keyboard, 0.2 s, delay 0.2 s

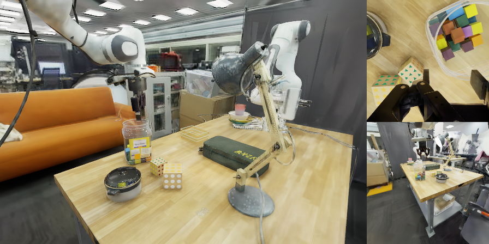R -185 212 764, 3 100 0, 3 0 100, 58. Camera 440, 0 29 96, 100 -1 0

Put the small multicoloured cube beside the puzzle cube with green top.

> d29 f8 s42 q3 l1 x1
